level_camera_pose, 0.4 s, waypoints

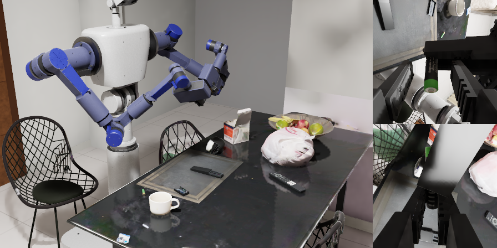R 64 577 1857, 39 70 59, 92 -26 -30, 9. L 73 561 1880, -40 71 -58, -39 -71 -59, 30. Camera 891, 0 34 94, 100 0 0
R516644714539570559592474470009 L518640720460571442461429441030

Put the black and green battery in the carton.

R516644714539570559592474470000 L518640720460571442461429441000
